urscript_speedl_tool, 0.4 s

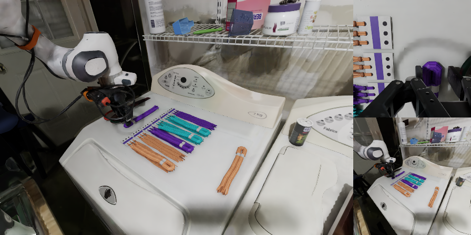R -253 416 600, 1 100 1, -76 0 65, 41. Camera 446, -5 57 82, 100 8 0

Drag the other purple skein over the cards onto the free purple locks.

speedl(in_tool([0.000, 0.000, -0.022, 0.00, 0.00, 0.00]), a=5)
rq_move(134)
